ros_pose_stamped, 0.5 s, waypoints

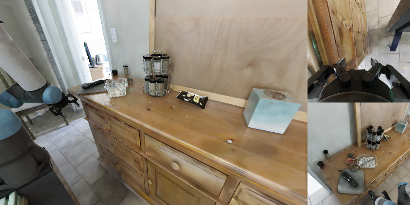R 240 290 -73, 40 0 -91, -91 -2 -40, 85. Camera 132 -546 337, 62 62 -48, 70 -72 -2
pose: {position: {x: 0.2405, y: 0.2901, z: -0.0729}, orientation: {x: -0.699, y: 0.684, z: -0.147, w: 0.146}}
gripper: {position: 0.0849}

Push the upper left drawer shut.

finished: true
